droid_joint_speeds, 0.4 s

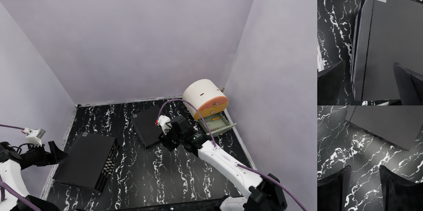R joints 32 82 66 -29 -9 -14, 314 -84 175, 51 50 -70, 75 -66 8, 47. L joints 47 84 76 -61 45 39, 274 446 198, 70 -30 -65, -14 -95 28, 84. Camera -48 -33 873, 65 -2 -76, -7 -100 -3

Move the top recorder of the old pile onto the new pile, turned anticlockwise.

[0.36, 0.07, 0.05, 0.11, 0.31, 0.48, 0.36, 0.00, 0.00, 0.00, 0.00, 0.00, 0.00, 0.05]
